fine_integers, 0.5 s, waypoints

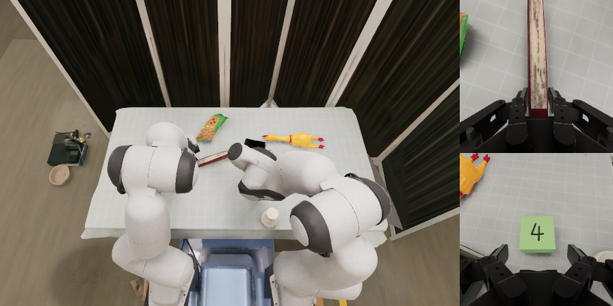R 411 -139 118, 12 -51 -85, -97 -22 0, 85. L 494 222 38, 8 -34 -94, -91 -41 7, 29. Camera -83 17 1209, 48 3 -88, 8 -100 1
41062,-13906,11839,21411,-17079,6079,8469,49438,22159,3803,24181,-15490,3761,2942

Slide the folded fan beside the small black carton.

41198,-13782,11406,21440,-17051,5971,8454,49604,22263,3578,24281,-15525,3752,0
